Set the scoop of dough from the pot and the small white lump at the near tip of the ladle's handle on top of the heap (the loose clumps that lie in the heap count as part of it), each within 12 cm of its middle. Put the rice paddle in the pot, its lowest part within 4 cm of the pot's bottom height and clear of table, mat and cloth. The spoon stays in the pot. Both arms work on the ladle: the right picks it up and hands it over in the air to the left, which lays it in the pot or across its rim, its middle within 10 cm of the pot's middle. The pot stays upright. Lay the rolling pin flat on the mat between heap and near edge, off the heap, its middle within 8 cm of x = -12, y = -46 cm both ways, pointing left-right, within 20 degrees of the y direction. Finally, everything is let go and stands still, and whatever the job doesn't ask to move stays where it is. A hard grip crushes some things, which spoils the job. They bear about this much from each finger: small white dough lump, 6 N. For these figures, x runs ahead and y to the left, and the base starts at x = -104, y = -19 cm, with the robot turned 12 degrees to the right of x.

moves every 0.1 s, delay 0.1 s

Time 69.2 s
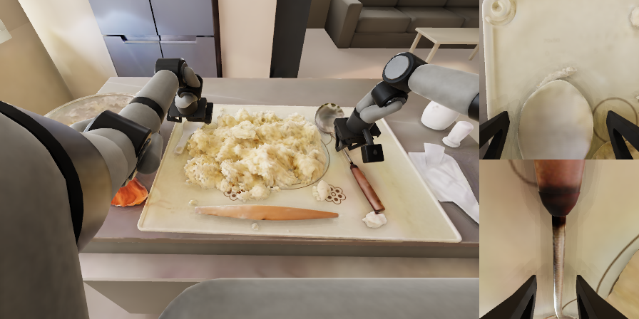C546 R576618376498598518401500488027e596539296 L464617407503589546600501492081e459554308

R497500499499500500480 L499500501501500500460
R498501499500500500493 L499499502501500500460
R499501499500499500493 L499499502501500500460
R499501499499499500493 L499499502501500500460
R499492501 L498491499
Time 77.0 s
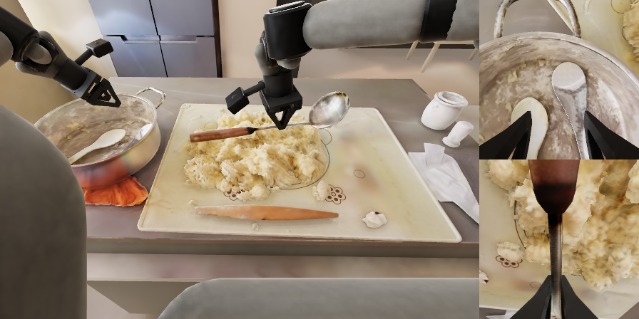C546 R525585359518598502483501599008e573507298 L422581384539583540575496434047e420527279

L535480478503512496500
L532490481503510496500
L530495482503509496500
L517497490502505498500
L517499489502505498500e495500491
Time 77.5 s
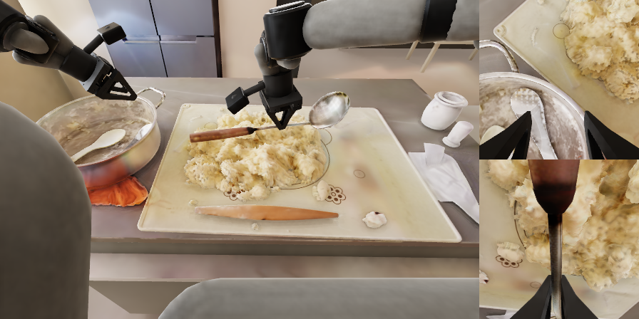C546 R525585359518598502483501599008e573507298 L438573376551578536562495422047e416521270

L524500486502507497500
L533499482503509496500
L519498490502505498500
L518498490502505498500
L525499486502507497500
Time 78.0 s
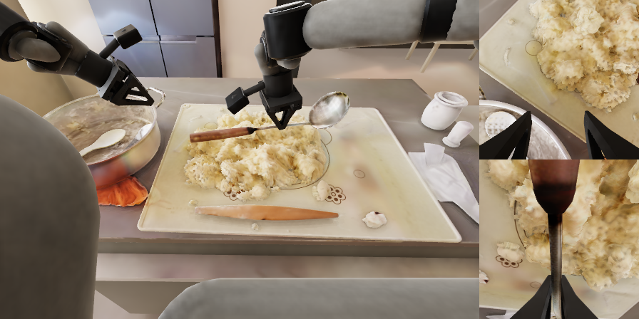C546 R525585359518598502483501599008e573507298 L449573370559573533552496415047e414520266

L534499482502509496500
L520499489501505497500
L518499490502505497500
L525499487503507497500
L534499482503510496500
